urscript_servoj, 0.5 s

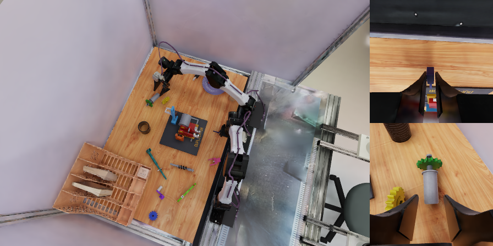R joints -6 147 124 -29 -65 -51, 586 -220 60, 34 87 -35, 93 -36 0, 49. L joints -79 123 95 -60 0 100, 118 -101 32, 1 -3 -100, -3 100 -3, 12. Camera 214 303 1349, 10 -28 -95, -94 -34 0
servoj([-0.0963, 2.5740, 2.1619, -0.5119, -1.1287, -0.8826]) # right
rq_move(107) # right
servoj([-1.3750, 2.1537, 1.6575, -1.0406, -0.0080, 1.7409]) # left
rq_move(220) # left

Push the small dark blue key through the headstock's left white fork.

rq_move(108) # right
servoj([-1.3833, 2.1717, 1.6167, -1.0086, -0.0051, 1.7620]) # left
rq_move(255) # left
